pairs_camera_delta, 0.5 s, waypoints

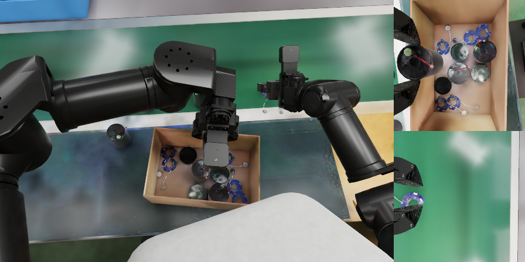R 252 -163 942, -4 -26 96, 100 -6 2, 30. L 46 19 718, 0 37 93, -100 -8 3, 59. Camera 861, 0 -38 -93

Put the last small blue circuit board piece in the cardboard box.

R: position x=+0 y=+10 z=+21 rotation rx=-0.5 ry=+0.1 rz=+0.5 grip=-2 | L: position x=-2 y=+24 z=+57 rotation rx=-0.3 ry=+0.1 rz=+0.2 grip=-7
